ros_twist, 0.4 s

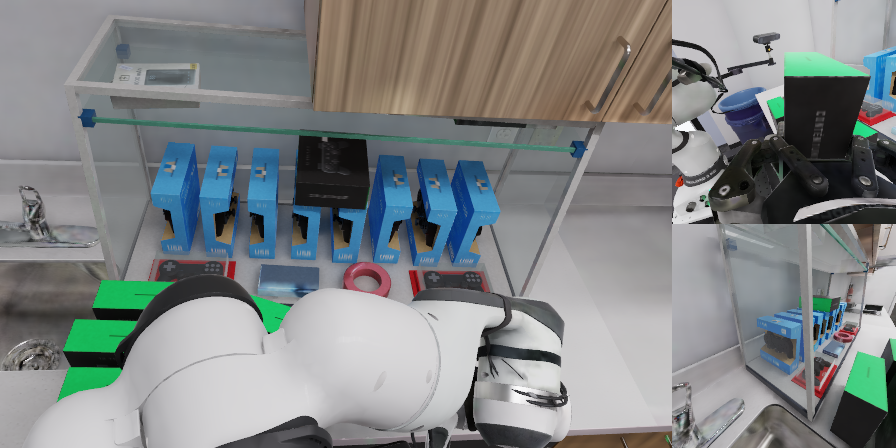R 258 -278 224, 31 94 -14, 91 -34 -24, 60. Camera -122 -204 923, 69 -14 -71, -10 -99 10

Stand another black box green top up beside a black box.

twist: {linear: {x: 0.005, y: 0.050, z: -0.131}, angular: {x: -0.09, y: -0.27, z: 0.37}}
gripper: {position: 0.021}
